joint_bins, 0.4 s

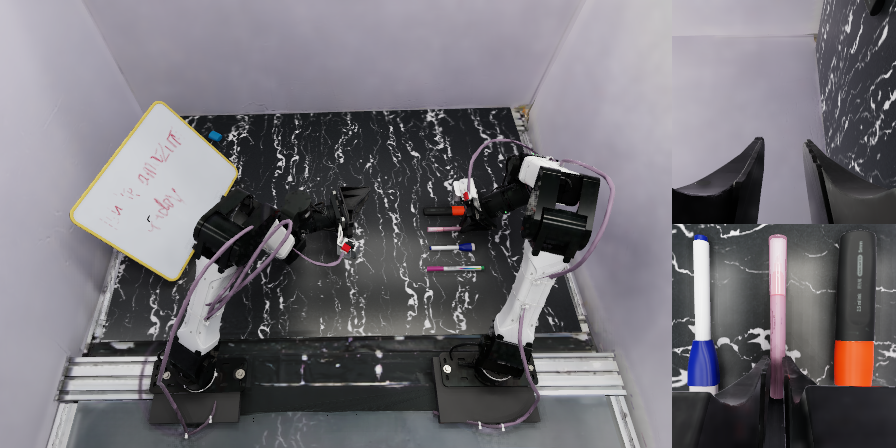R joints -15 124 82 -65 -44 -112, 358 -310 20, 0 72 -70, 100 1 0, 10. L joints -32 130 54 75 44 91, 394 -56 108, 23 -97 0, 0 0 -100, 29. Camera -192 24 970, 51 -1 -86, -1 -100 0

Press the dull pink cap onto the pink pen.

128 128 128 128 128 128 69 128 128 128 128 128 128 72
